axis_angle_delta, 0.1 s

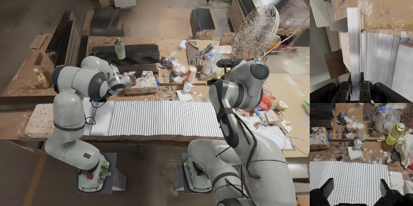R 351 -388 538, 49 0 -87, 1 -100 0, 88. L 436 412 213, -23 85 -48, -7 -50 -86, 15. Camera -191 -33 1255, 51 -1 -86, 0 -100 2

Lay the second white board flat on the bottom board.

left position: -3.2 -5.0 -0.2; rotation: 0.99 0.12 0.01 3.5; gripper: 0.0
